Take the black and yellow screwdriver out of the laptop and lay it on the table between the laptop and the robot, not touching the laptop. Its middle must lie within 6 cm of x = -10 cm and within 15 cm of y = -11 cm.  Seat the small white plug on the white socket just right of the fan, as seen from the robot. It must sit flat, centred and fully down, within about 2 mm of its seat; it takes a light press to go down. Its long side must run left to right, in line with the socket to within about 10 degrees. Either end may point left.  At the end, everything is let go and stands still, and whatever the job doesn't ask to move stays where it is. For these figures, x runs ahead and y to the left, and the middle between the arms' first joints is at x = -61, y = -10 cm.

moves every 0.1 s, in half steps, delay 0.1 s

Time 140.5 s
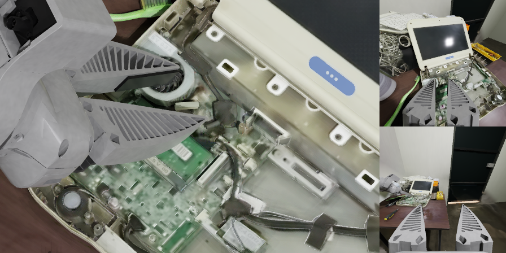C568 R513648217557534575580497440118e398610099 L498690332562572529544499410036e430563253

L496506501495510505500e502520500
L501506496494510503500
L500506500494510503500
L496506503495510505500
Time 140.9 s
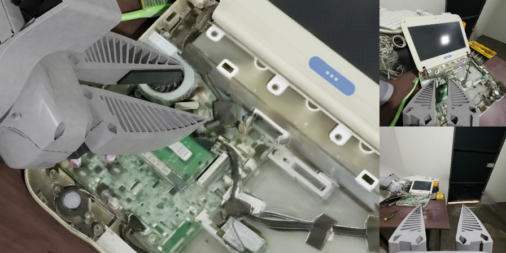C568 R513648217557534575580497440118e398610099 L499690333563575522537497407036e430566254

L496508501497512505500e499524504
L496506501497512505500e500530502
L501510496495510505500
L502508498494510503500
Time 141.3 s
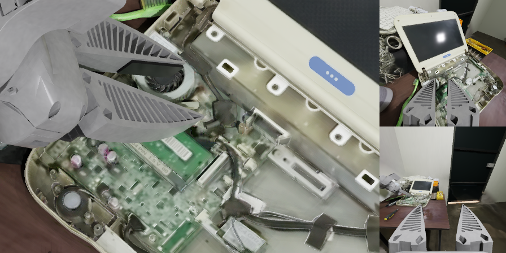C568 R513648217557534575580497440118e398610099 L499690333562577516529496404036e429570255

L498506500495512505500
L494506501495510505500e497532505
L496506501497510505500e498536500
L502512489495512505500
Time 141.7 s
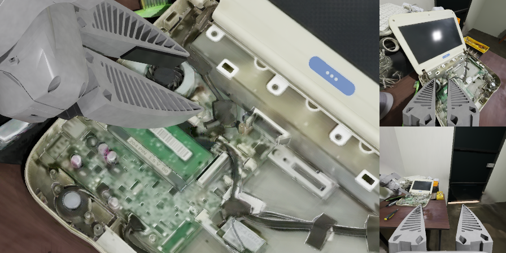C568 R513648217557534575580497440118e398610099 L499690334561579509522495403036e428574258

L501510496495510505500
L494508501496506503500
L494506499e500516498
L492506500e503512493
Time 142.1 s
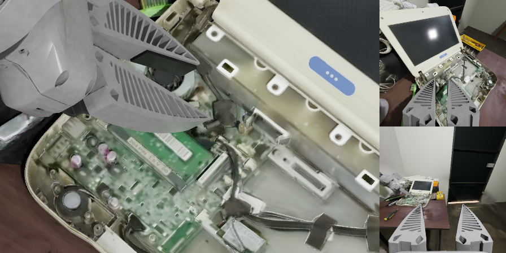C568 R513648217557534575580497440118e398610099 L499690334560580504516493402036e427578259

L499508492
L497506496
L496504499
hold
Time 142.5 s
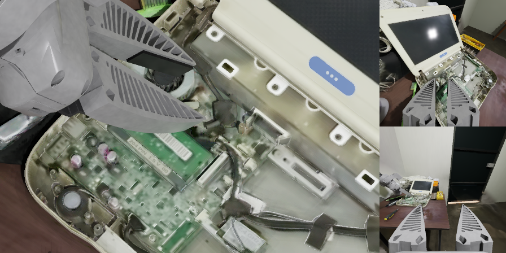C568 R513648217557534575580497440118e398610099 L499691334560580504516492402036e427579259

hold
hold
hold
hold
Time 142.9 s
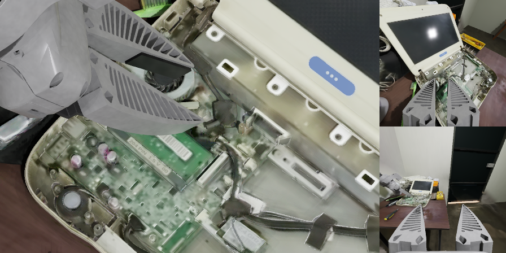C568 R513648217557534575580497440118e398610099 L499691333560580503516492402036e427579259

L498498500501498494500
L498498500502496489500
L502494500503498485500
L502492502505498483500
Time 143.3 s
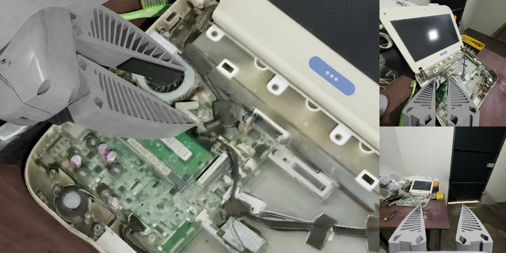C568 R513648217557534575580497440118e398610099 L498692333563577505517492402036e427579259

L498494502505498483500
L498494500503498483500
L498498500502498489500
L498498500502498491500
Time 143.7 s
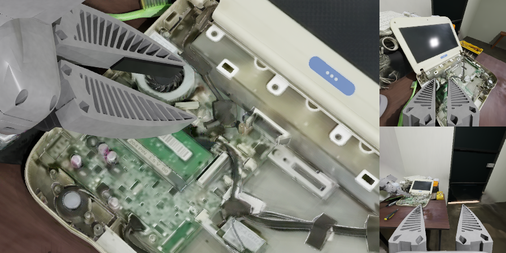C568 R513648217557534575580497440118e398610099 L497691334571570508518493402036e427580259

L500496498504498487500
L500498498502498489500
L498500498502498489500
L500496500503498485500
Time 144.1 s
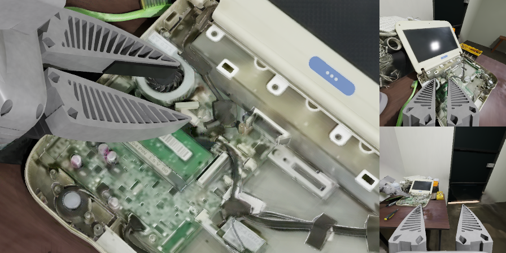C568 R513648217557534575580497440118e398610099 L497690333576565510519493402036e426581260

L498500498502498489500
L496500499502498489500
L500496498504498487500
L498500498502498491500
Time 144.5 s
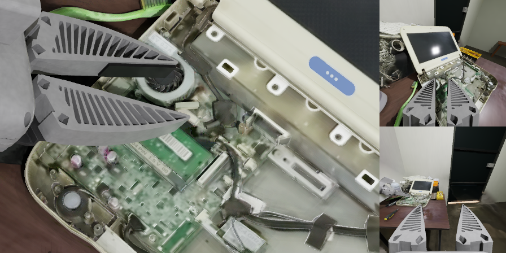C568 R513648217557534575580497440118e398610099 L496690333580558512520493402036e425583261

L498500498502498489500
L498496500503498485500
L496500501502498489500
hold
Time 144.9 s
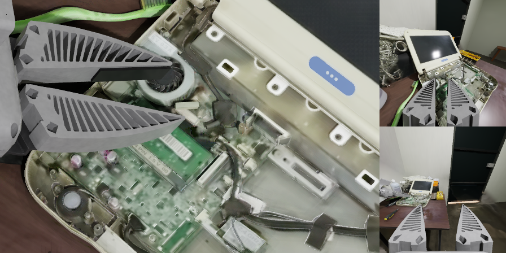C568 R513648217557534575580497440118e398610099 L495690333584552515521493403036e423586263

L504496499
L506494499
L506494499
L504496499
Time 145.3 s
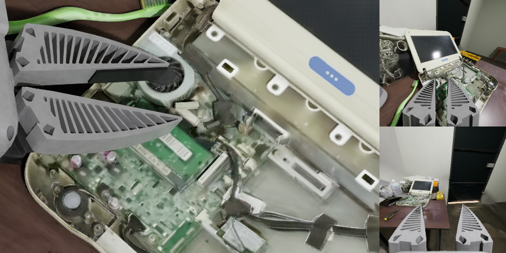C568 R513648217557534575580497440118e398610099 L495690333585551515521493403036e423587263

L502496502
hold
hold
L504500501499502506474
L506500501500502510474
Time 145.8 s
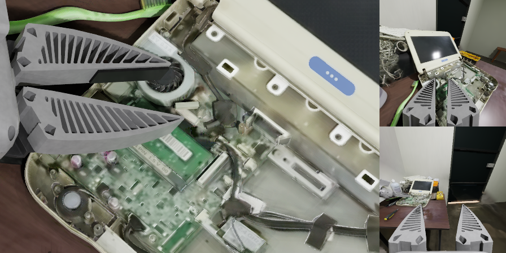C568 R513648217557534575580497440118e398610099 L496690333585551515521493403028e423587263

L506502501500504512490
L506504499499504514500
L506502501499502514500
L508500500498504513500
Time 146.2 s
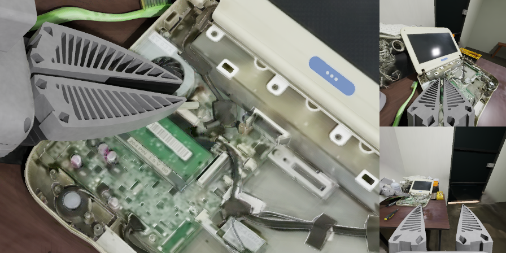C568 R513648217557534575580497440118e398610099 L497690333581558513520494402007e425584261

L506502501501504514500
L505504503501502514500
L504502499500502508500
L502502502500502508500
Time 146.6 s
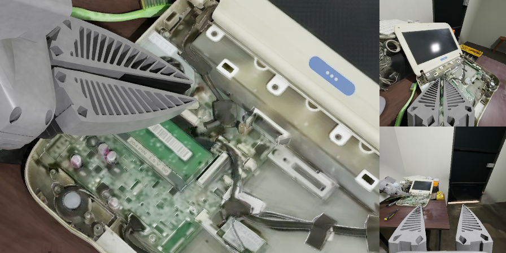C568 R513648217557534575580497440118e398610099 L499690333576564511519495402007e427582259

L500504502500502510500
L500502502500502510500
L500502502500502510500
L501502504500502510500
